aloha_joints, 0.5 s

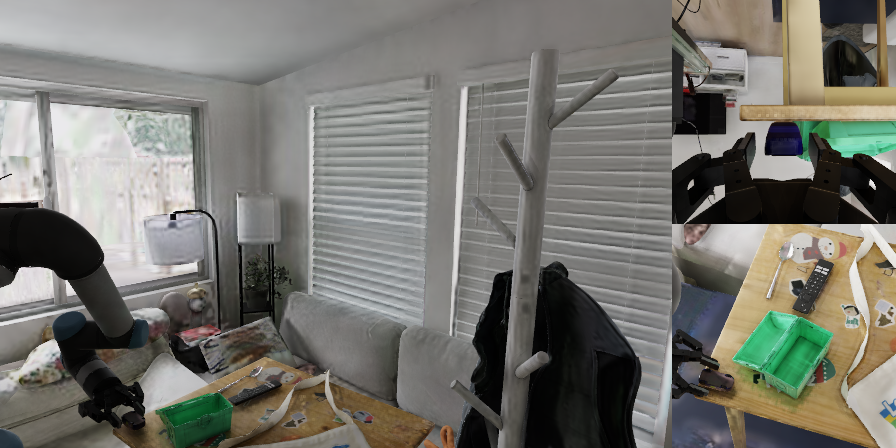R joints -130 -47 97 -72 -136 -16, 301 297 24, 14 -95 -27, 99 14 1, 48. Camera -35 -736 632, 70 70 -14, 71 -71 1
[-2.263, -0.816, 1.692, -1.265, -2.367, -0.282, 0.57]

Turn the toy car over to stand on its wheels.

[-2.252, -0.673, 1.567, -0.994, -2.391, -0.077, 0.52]
